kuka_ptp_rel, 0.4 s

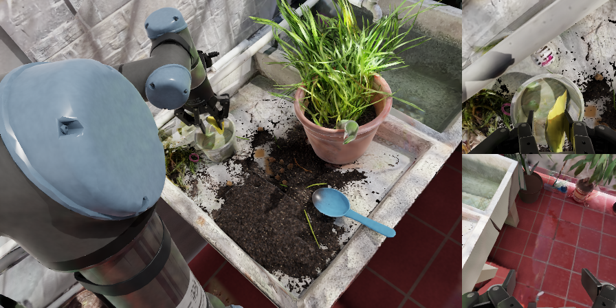R joints -72 -53 -112 -78 81 16, 368 -371 413, 47 -2 -88, -1 -100 2, 88. L joints -61 -101 -112 -56 89 0, 514 436 99, 2 -2 -100, 49 -87 2, 41. Camera 80 -2 753, 45 42 -79, 44 -87 -22

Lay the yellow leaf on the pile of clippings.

L: PTP_REL {A1 5.14, A2 9.14, A3 -13.79, A4 15.98, A5 -4.57, A6 -32.73}
L: GRIP(31.3)
